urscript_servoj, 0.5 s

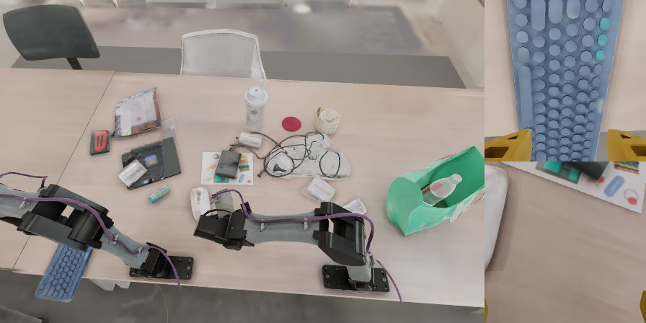R joints 81 116 83 -39 41 50, 174 102 87, 68 13 -72, 34 -92 17, 89. L joints 78 102 86 -76 2 79, 70 618 131, 3 -5 -100, -2 -100 5, 42. Camera -139 36 912, 53 3 -85, 6 -100 0
servoj([1.4194, 2.0217, 1.4426, -0.6813, 0.7186, 0.8768]) # right
rq_move(12) # right
servoj([1.3616, 1.7800, 1.4925, -1.3255, 0.0387, 1.3819]) # left
rq_move(140) # left

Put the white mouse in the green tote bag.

servoj([1.4803, 2.2569, 1.6525, -0.5940, 0.8342, 0.9963]) # right
rq_move(11) # right
